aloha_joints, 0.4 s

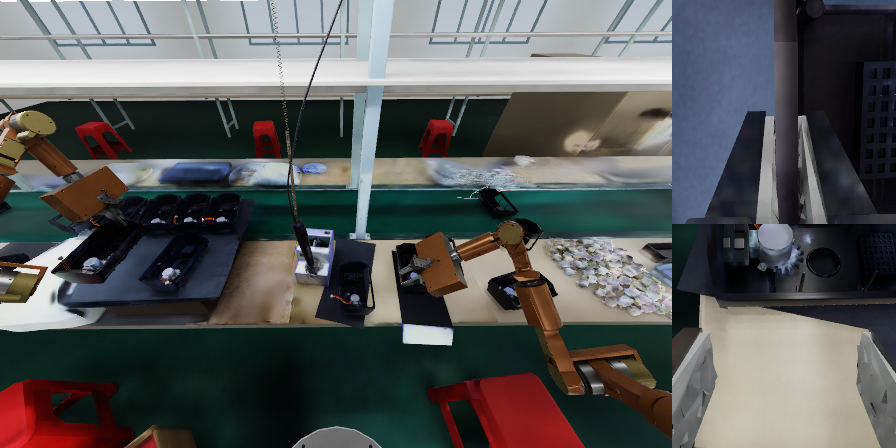R joints 138 -71 -85 -99 67 103 -52, 567 -205 183, 7 67 -74, 100 -4 6, 34. L joints 14 41 -75 -62 -66 118 77, 692 663 294, -5 -20 -98, -100 0 5, 3. Base. Camera 208 -1 741, 73 1 -69, 0 -100 0
[0.248, 0.711, -1.302, -1.078, -1.160, 2.062, 1.337, 0.04, 2.405, -1.241, -1.486, -1.720, 1.164, 1.794, -0.907, 0.40, 0.000, 0.000, 0.000]

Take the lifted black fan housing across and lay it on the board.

[0.222, 0.698, -1.260, -0.858, -1.100, 1.944, 1.540, 0.00, 2.341, -1.110, -1.385, -1.579, 1.257, 1.788, -1.092, 0.40, 0.000, 0.000, 0.000]
